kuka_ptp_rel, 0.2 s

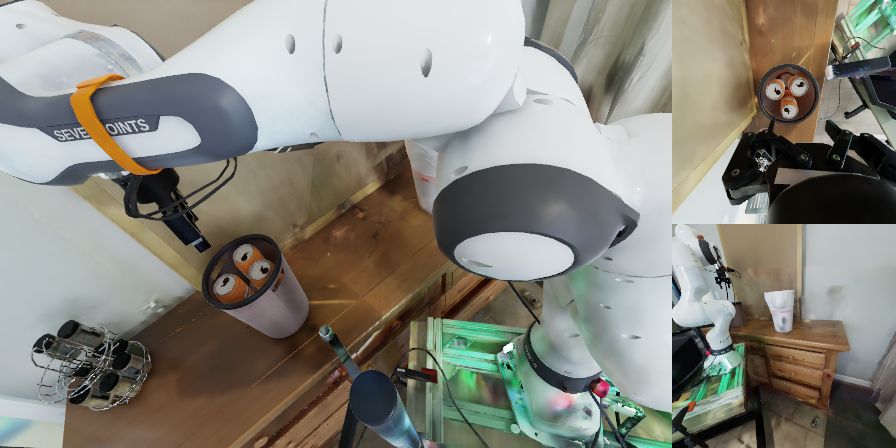R joints 102 18 -18 -69 8 88 -52, 646 -14 398, 3 4 -100, -74 67 0, 87. Camera 229 228 725, 34 -60 -73, -94 -21 -27

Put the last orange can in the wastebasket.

PTP_REL {A1 0.07, A2 -0.15, A3 -0.03, A4 -0.33, A5 -0.02, A6 0.17, A7 -0.01}
GRIP(87.1)
